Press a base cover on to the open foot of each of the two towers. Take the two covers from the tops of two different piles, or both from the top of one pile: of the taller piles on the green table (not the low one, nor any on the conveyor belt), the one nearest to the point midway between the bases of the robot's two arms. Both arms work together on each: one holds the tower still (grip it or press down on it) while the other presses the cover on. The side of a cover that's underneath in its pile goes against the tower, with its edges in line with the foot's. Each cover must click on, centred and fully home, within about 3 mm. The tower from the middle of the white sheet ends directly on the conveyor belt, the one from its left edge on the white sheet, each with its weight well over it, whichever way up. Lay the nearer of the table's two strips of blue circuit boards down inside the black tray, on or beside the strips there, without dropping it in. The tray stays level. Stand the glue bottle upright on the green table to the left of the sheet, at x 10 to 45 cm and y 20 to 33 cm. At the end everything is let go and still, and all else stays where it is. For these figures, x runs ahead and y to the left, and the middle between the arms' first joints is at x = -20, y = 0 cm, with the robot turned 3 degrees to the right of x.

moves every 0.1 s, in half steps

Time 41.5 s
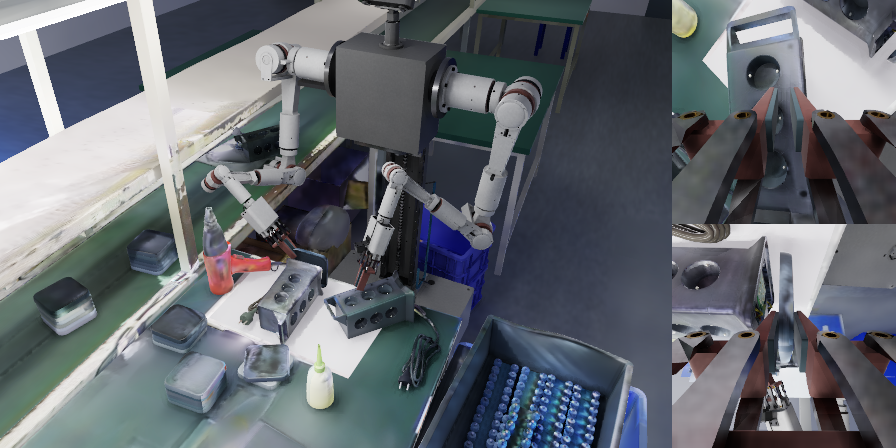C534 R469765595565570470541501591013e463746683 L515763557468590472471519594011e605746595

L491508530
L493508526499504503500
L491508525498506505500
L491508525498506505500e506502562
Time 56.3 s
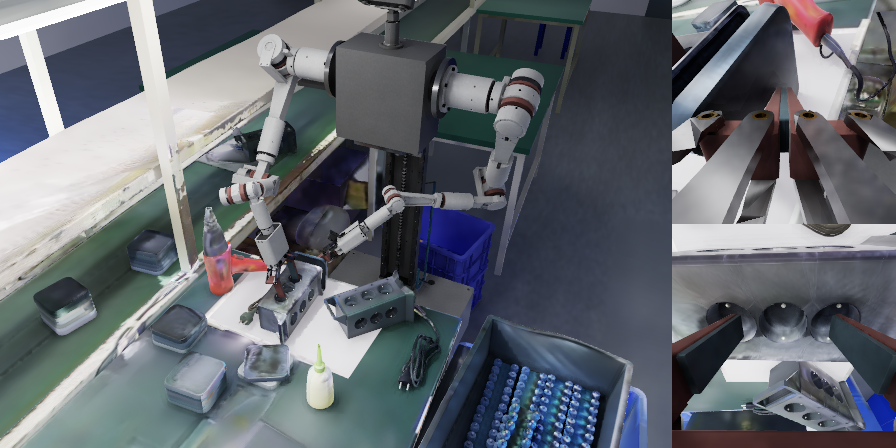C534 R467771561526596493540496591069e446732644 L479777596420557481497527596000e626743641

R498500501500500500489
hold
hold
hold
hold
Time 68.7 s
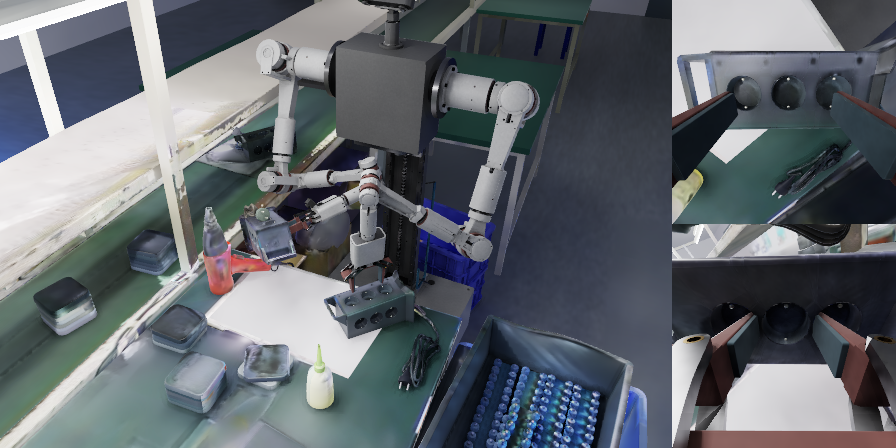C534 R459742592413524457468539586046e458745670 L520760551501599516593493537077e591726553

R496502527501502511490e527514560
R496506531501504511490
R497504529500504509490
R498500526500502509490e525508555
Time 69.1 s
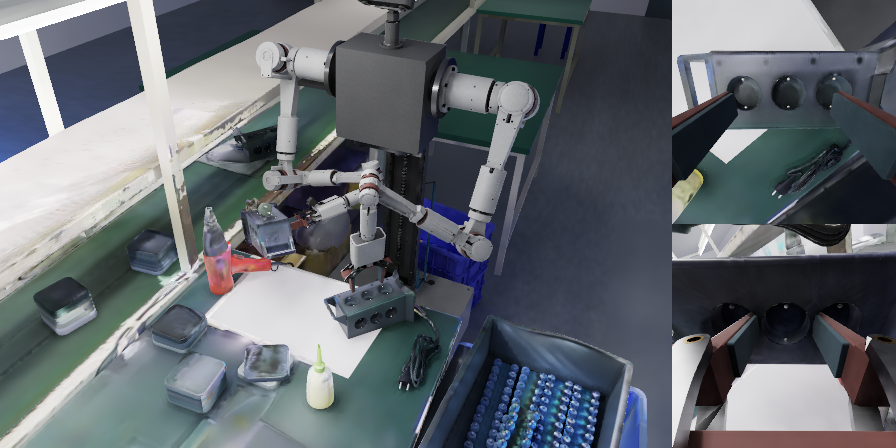C534 R458742598411518459468538587046e461747678 L520760551501599516593493537077e591726553

R498500517501502506490e535506561
R496506522503504505490
R493502526501504506490
R493502526501504506490e527500556
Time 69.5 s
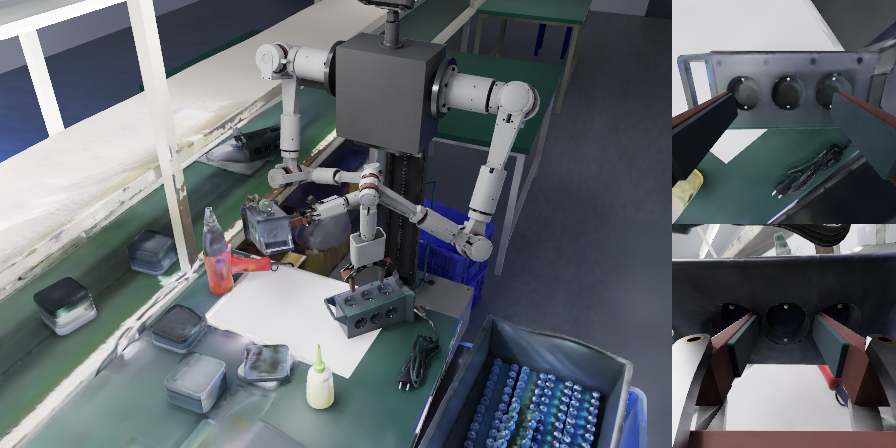C534 R457743603409514461468537588046e464748687 L520760551501599516593493537077e591726553

R493502526501504506490e537498566
R495508532503504505490
R494504528501504506490
R493502526501504506490e529494550
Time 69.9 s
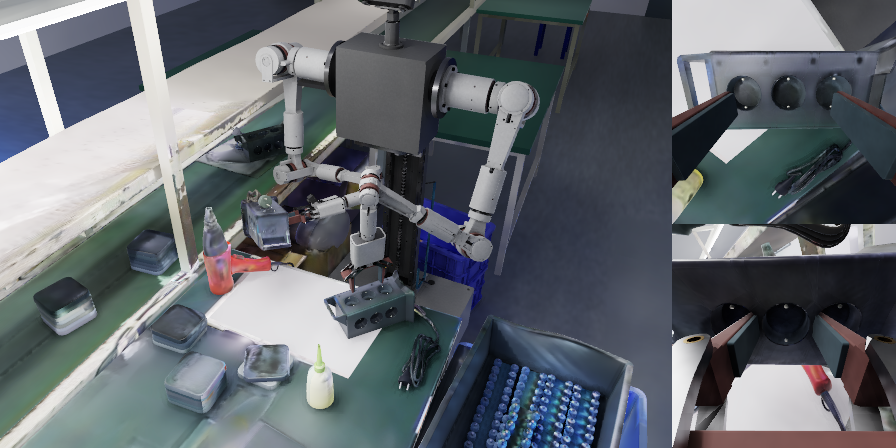C534 R455743609407509464469536588046e469747698 L520760551501599516593493537077e591726553

R493500522501504506490e541490560
R492506527503506505490
R489504526503504505490
R490502524502504504490e531488545
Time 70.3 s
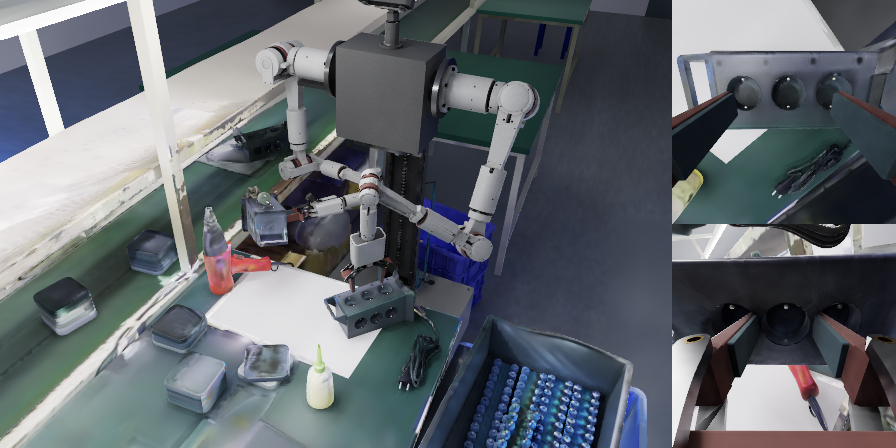C534 R453744614406506467471535589046e474746706 L520760551501599516593493537077e591726553

R488502524502506504490e542484550
R489508531504508503490
R490504528503506505490
R488502524503504505490e520490533
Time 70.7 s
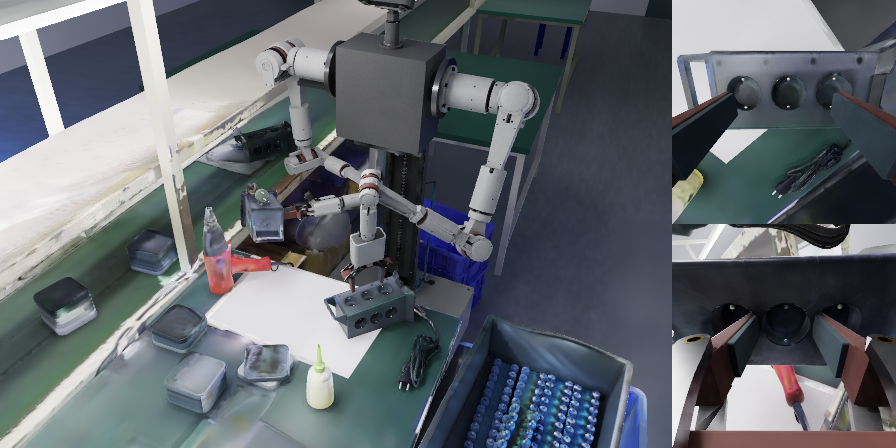C534 R452745619404504471474534591046e478744712 L520760551501599516593493537077e591726553

R491502521502504504490e526486536
R488506524503506501490
R485504524504506503490
R484502522502506504490
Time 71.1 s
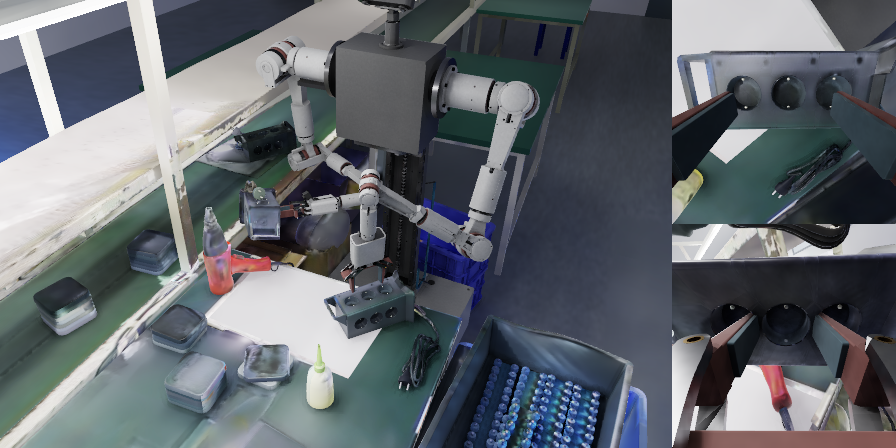C534 R449747625403503475477532592046e481742718 L520760551501599516593493537077e591726553

R484502522e514490522
R484502522503504501490e519488526
R486506525505508502490
R485504524504506503490
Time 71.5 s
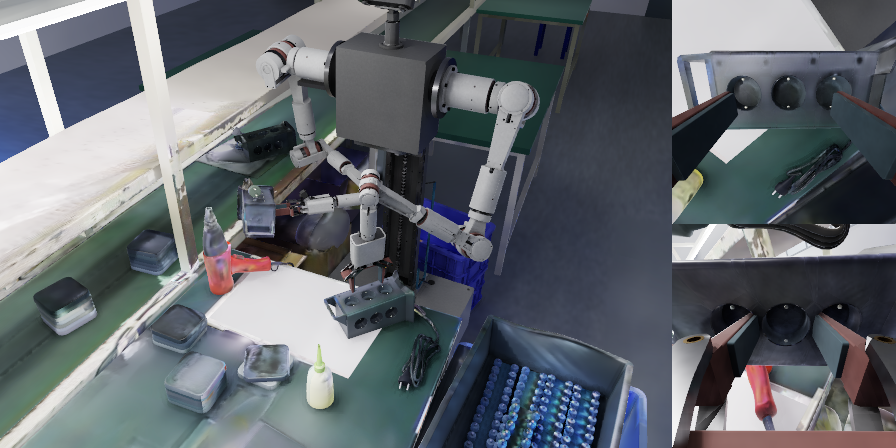C534 R446748629402502479481531593046e483741722 L520760551501599516593493537077e591726553

R488502520501504502490
R485502519503506501490
R483504520504506500490
R482504521503506501490
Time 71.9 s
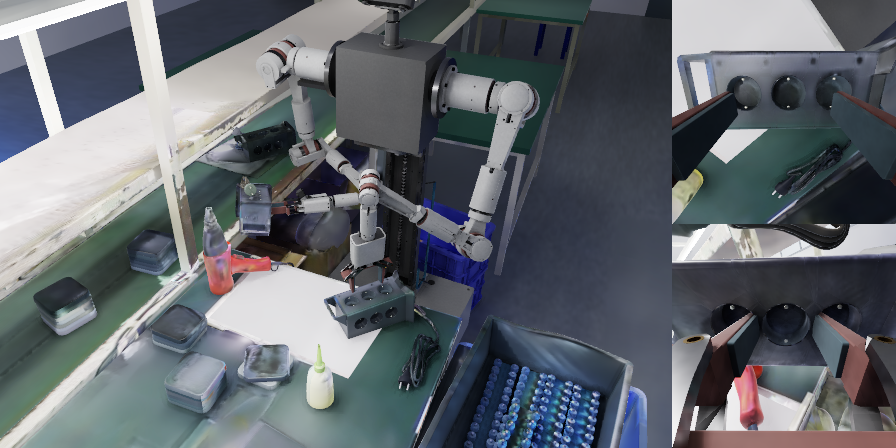C534 R442749634402503483484531594046e482741724 L520760551501599516593493537077e591726553

R482504521503506501490
R482504521504506500490e504494512
R482504521504506500490e505494513
R482504521503506501490
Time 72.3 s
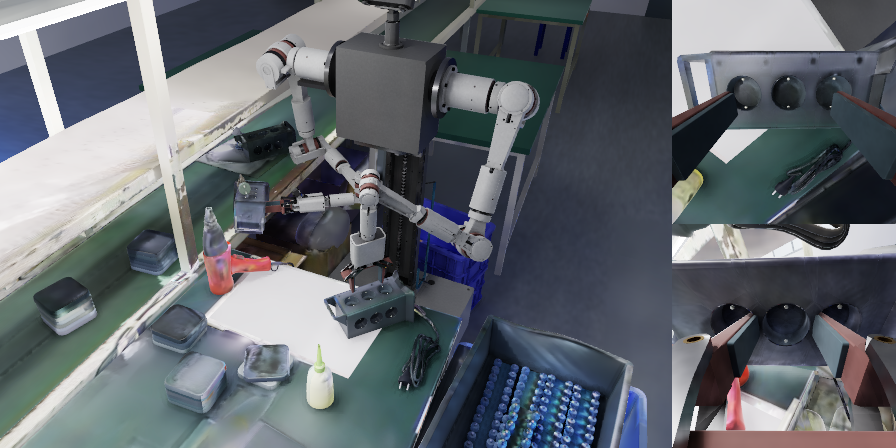C534 R439750639401503488489529595046e482740726 L520760551501599516593493537077e591726553

R484504517503506501490
R483504516504506500490
R482504517504504500490
R481504519504506498490
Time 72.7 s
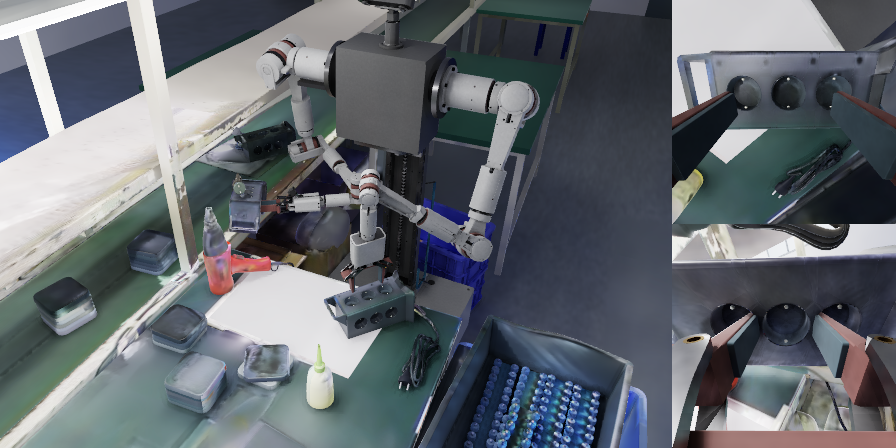C534 R435752642400504492493528596046e481740728 L520760551501599516593493537077e591726553

R479504520504506498490
R480504517504506500490
R481504519506506499490
R481504519505506497490
